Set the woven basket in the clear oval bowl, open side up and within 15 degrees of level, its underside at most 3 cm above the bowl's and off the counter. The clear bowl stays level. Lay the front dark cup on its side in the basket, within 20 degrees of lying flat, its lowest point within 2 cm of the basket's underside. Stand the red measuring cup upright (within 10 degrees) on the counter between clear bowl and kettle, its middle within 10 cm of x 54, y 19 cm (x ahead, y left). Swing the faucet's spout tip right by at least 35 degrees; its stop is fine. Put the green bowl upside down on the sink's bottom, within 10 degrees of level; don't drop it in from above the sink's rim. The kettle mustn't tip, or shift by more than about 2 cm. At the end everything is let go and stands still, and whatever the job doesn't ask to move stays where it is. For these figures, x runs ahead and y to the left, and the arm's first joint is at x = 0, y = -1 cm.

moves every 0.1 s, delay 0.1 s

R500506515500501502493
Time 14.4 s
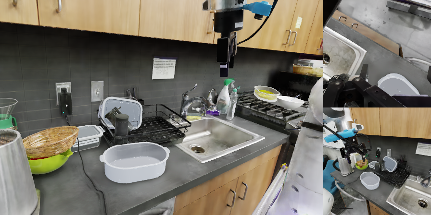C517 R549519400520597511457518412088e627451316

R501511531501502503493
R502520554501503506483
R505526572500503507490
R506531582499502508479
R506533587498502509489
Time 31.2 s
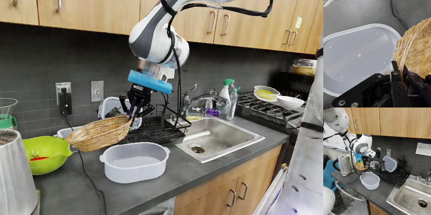C517 R479572417474595484405472487007e567441364

R574514526494489504493
R565514526494491503493
R549510522495493503493
R537509520496495503493
R520505516498498503493
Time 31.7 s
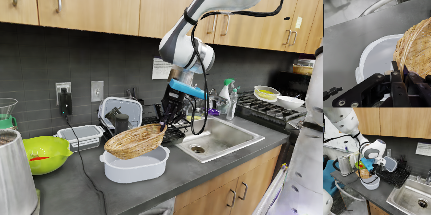C517 R507579424477593471408469475007e573440367

R508502513
R500499511
R497497510
R496496510
R497496510
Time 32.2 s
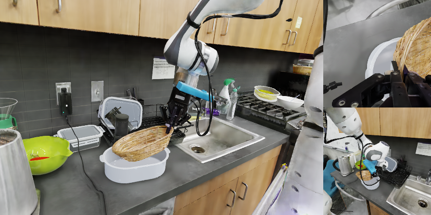C517 R512581425477592469409468473007e573441368

R498497509
R499499507
R500500504
R500501501
hold
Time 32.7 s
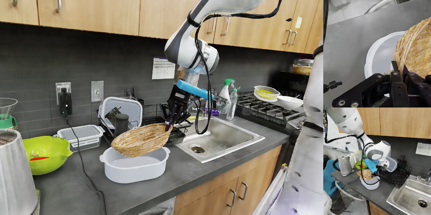C517 R511579428475592470409467475007e573441369

hold
hold
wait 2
R498509502498500500493
R498519505497501500493
R497528508496501500493
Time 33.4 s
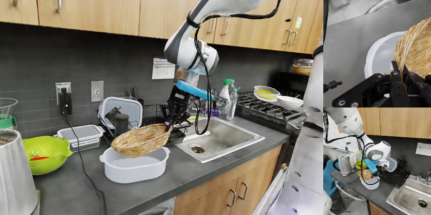C517 R511580427475592469409466475007e572442370

R498533511496501500493
R497533512497501500493
R496531513
R494527512
R493525512
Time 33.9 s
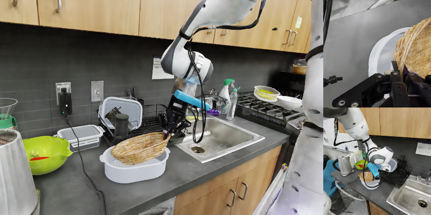C517 R510591430474590465409465478007e566446378

R494523511504500501493
R494522511507500502493
R496522509511501503493
R497520508513501504493
R500517505514501504493
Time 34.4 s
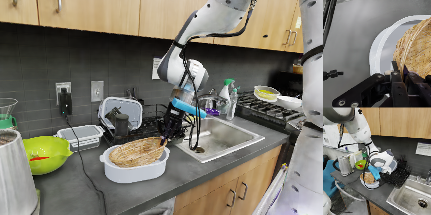C517 R507598433471591469410463476007e561450382

R503514503514500503493
R505509502511500501493
R506505501507500500493
R506503501505501499514
R506502501504501499514
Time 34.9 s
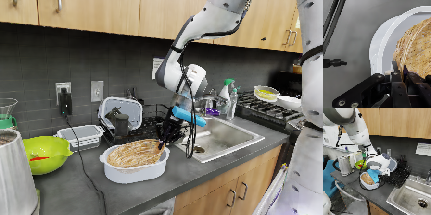C517 R506602434467592479412462472007e560451383

R506502501504501499514
R507502500503501499505
R507502500503501499500
R506501499503500499500
R505501499
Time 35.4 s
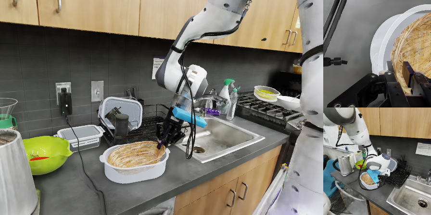C517 R506603435466592480412462472021e560451383

R505501499
R505500499
R504500499
R503500499
hold
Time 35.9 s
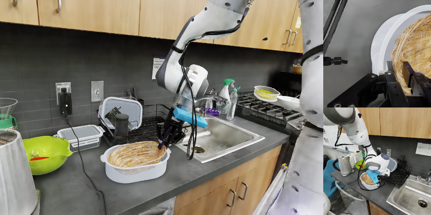C517 R507603435467593482412463471021e561451383

hold
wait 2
R503487502
R507473504
R505462508503496502500
R499453510506493504500
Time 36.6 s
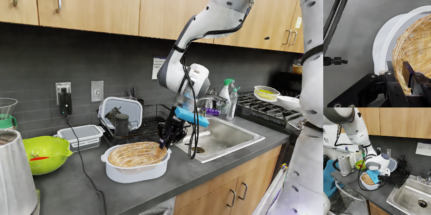C517 R509601436468593483412464470021e562450381

R486453511512486508512
R477457512517480510512
R470463514521477512518
R466468516524475513509
R464472517525475513516
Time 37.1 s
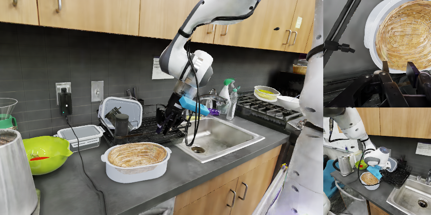C517 R504587441460592494424463446038e567445375

R464473520526474513508
R461473522526474514515
R459472525526474514508
R457473526527474514515
R455476526527474514508
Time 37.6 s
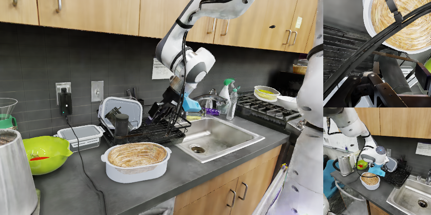C517 R493579446445584506453476415059e567444374

R455481524525476513513
R454486522522477513506
R459490519518480511509
R463492518514483510500
R471494514509489508500
